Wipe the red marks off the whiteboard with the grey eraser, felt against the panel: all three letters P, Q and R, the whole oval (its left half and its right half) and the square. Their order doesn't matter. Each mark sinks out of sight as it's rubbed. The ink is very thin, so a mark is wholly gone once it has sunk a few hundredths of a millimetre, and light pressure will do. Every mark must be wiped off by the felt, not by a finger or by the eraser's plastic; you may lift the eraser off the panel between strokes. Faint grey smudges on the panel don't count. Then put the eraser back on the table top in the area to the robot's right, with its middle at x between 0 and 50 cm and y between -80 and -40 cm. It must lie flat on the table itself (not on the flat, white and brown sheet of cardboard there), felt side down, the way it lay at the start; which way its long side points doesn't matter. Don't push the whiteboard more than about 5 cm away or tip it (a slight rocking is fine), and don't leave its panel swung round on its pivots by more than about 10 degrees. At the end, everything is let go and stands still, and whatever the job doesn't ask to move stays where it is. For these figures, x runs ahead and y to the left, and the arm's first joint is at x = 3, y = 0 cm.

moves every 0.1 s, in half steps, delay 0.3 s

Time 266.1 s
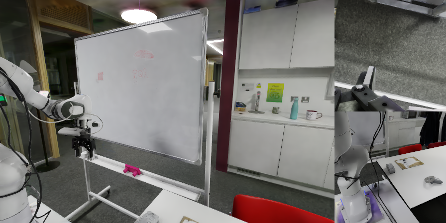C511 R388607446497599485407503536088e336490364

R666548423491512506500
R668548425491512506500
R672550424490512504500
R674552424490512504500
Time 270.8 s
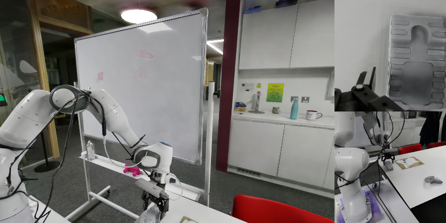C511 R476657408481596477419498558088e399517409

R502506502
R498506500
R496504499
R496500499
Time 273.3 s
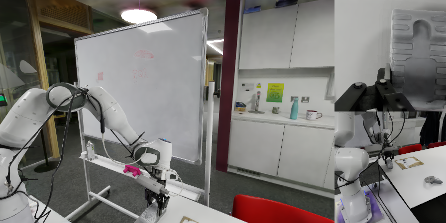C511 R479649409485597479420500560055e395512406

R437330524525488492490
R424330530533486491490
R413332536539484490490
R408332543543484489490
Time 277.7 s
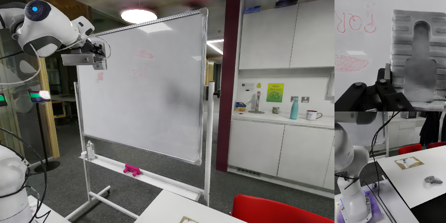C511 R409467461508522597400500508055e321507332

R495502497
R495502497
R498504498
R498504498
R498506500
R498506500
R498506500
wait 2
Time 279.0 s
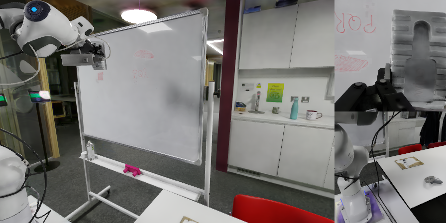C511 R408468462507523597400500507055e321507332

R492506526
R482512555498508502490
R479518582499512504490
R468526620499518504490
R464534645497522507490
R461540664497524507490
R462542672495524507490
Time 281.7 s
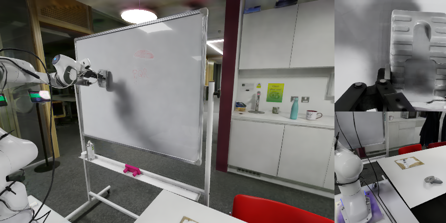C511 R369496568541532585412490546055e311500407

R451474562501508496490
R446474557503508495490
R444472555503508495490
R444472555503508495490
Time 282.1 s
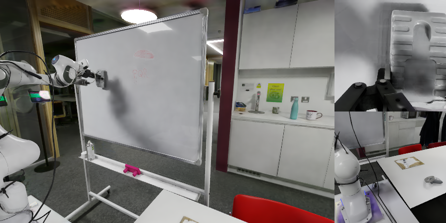C511 R359496577541533585412490546055e309505415

R442472542503508495490
R438470530503506495490
R433470509506506497490
R429468489506506499490
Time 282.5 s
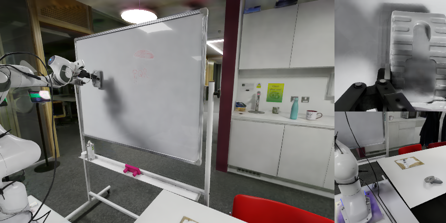C511 R348496583542533585412491547055e305509419

R482468462512506510490
R533468440518508524490
R601476419526508538490
R644482409532506552490
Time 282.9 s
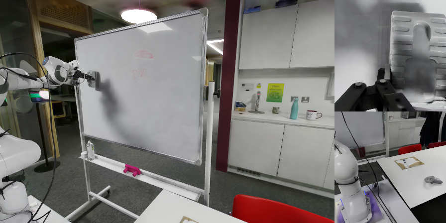C511 R339496583541533585412490547055e302511418

R665492401534502560490
R669502401534500563490
R653510407530496562490
R637518418527494558490
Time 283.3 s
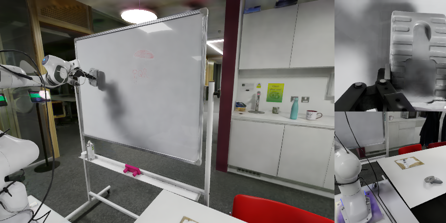C511 R359492569540527588421462548055e307503407

R609520436524492549490
R590520454521492541490
R572518466517494534490
R562512472515496528490
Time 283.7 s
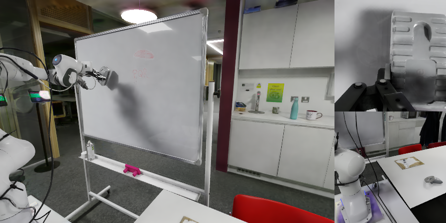C511 R381492555533524591435435540055e322493396

R556506473514498522490
R556500473513498520490
R558496473513500520490
R563492474513500520490
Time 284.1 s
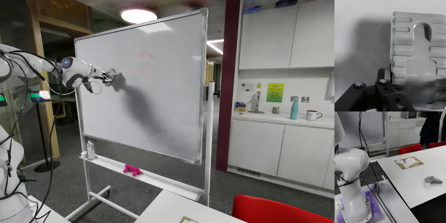C511 R390495550529522593446424535055e333489390

R578490468518500525490
R593492461521498531490
R619490445527496540490
R639484430531498546490
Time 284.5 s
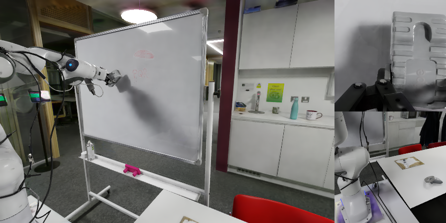C511 R399496543528520594457415531055e338488387

R651484418534498549490
R652490411534500551490
R639498417530500550490
R622502428528500548490
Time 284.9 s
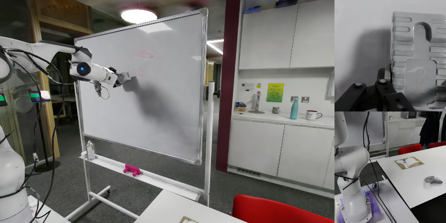C511 R423496533524511596481403516055e342488384

R591502463522498537490
R570504497517498528490
R546504523509496517490
R532502535506498511490
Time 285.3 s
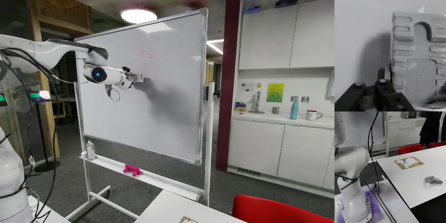C511 R442496522524503597502400503055e345488383

R528496536503498506490
R526494534
R523494533
R521494533
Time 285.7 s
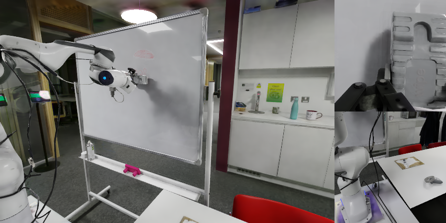C511 R445497524523502597506400501055e348488385

R518496527
R514496522
R511496517
R510494515
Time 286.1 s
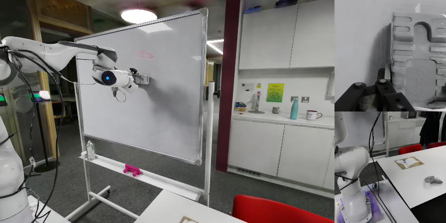C511 R447497527523502597506400501055e350488387

R510494515
R510496515
R508498513
R508500511
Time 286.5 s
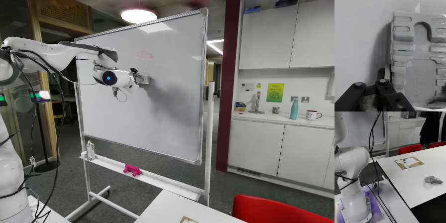C511 R448497527523502597507400500055e350488388

R508500511
R508500511
R508500511
R508500511
R508500511
R508500511
R508500511
R508500511
R508500511
R502488510
R497478509
R494466511
R492456515
R489444518
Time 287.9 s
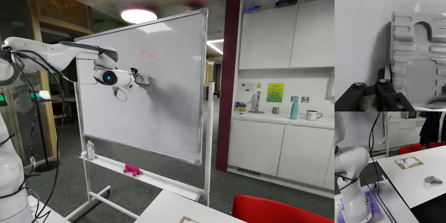C511 R447496527523502597508400500055e350488388

R489436518
R493428517
R497422517
R506420511
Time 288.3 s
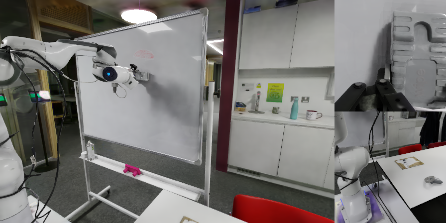C511 R445488529521501598508400499055e350489388

R513420508
R519422505
R523422503
R532424499
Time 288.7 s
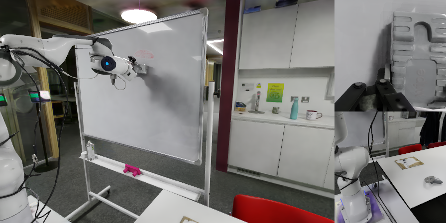C511 R444476530521501598508400499055e350489389

R543426493
R558434485
R568442479
R575452474
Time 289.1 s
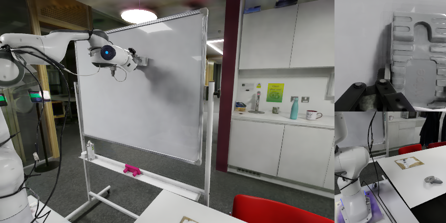C511 R446463530522501598508400499055e352489391

R581460471
R578466466
R573468462
R557470449
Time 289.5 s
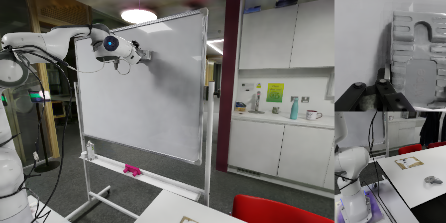C511 R454455526523501597508400499055e355490393

R540470433
R503480418493496483490
R473492407489492467490
R433514395483486442490
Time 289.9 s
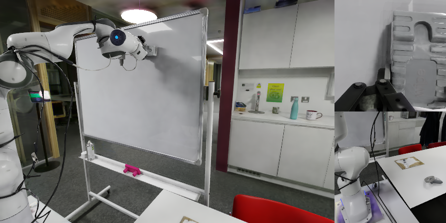C511 R463451519523500597508400499055e358490393

R403536384478484423490
R381552375476480411490
R368562367475480405490
R363568364472478401490
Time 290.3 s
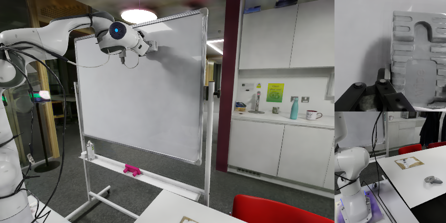C511 R460449508519502598485401504055e354489387

R363574362472478399490
R363576364472478399490
R364578366472478399490
R368576369474478401490
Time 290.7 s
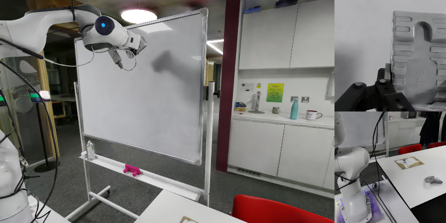C511 R442454490510507599435425512055e339489371

R371574374475480403490
R387570386478482412490
R399564400480484422490
R423556421485486442490
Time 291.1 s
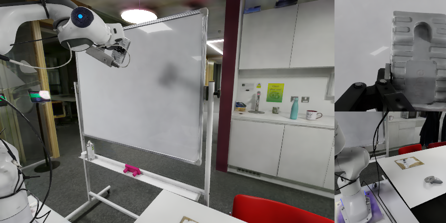C511 R428460475506515599409460512055e327493359

R442550438487490455490
R465542459491492471490
R482534473493496481490
R491528481496496488490
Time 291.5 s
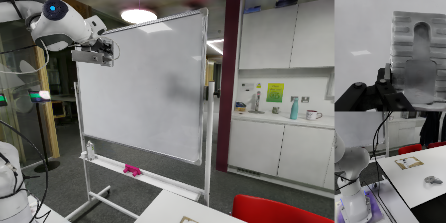C511 R415465464506521598400493507055e317499349

R496524485497498492490
R496522485497498494490
R496520485497498494490
R496516485
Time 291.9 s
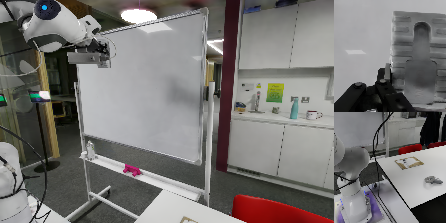C511 R414466463506522597400497506055e314501347

R494512487
R495506493
R497502496
hold
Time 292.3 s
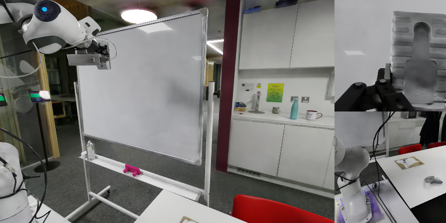C511 R414469461505523597400500506055e314502346

hold
R503500504
R503500504
R503500504
